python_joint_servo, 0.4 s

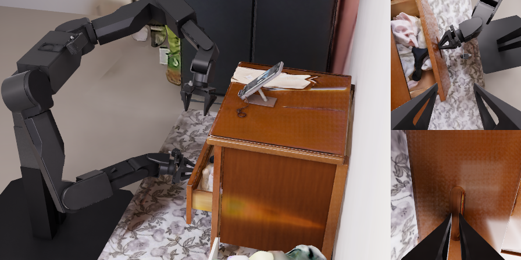R joints -24 14 53 -85 58 7 38, 628 -14 183, 97 19 -15, 14 3 99, 13. L joints 105 -30 -120 76 77 -59 -32, 584 121 349, -8 -36 -93, -97 22 0, 71. Torso joints 169. Base. Camera 1033 -1732 1509, -20 81 -55, 97 24 0
right.servo_j([-0.416, 0.240, 0.921, -1.490, 1.009, 0.115, 0.662])
right.gripper.move(0.013)
left.servo_j([1.835, -0.531, -2.094, 1.318, 1.340, -1.032, -0.561])
left.gripper.move(0.071)
torso.move(0.169)
base.move(0.000, 0.000, 0.000)

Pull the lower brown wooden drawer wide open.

right.servo_j([-0.325, 0.284, 0.954, -1.636, 1.047, 0.135, 0.742])
right.gripper.move(0.026)
left.servo_j([1.765, -0.533, -2.013, 1.292, 1.296, -1.072, -0.605])
base.move(0.000, 0.000, 0.001)
